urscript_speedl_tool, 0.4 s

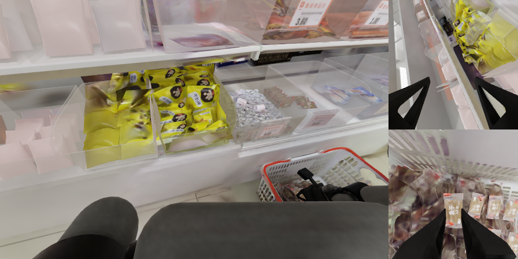R 497 704 254, -12 94 31, 93 0 36, 29. L -294 121 122, 50 10 86, -44 89 15, 89. Base. Camera 813, 0 72 70, 100 0 0

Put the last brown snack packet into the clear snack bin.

speedl(in_tool([0.096, 0.031, -0.238, -0.06, 0.07, -0.51]), a=5) # right
rq_move(204) # right
speedl(in_tool([0.000, 0.000, 0.000, 0.00, 0.00, 0.00]), a=5) # left
rq_move(3) # left
set_base([0.000, 0.000, 0.000])
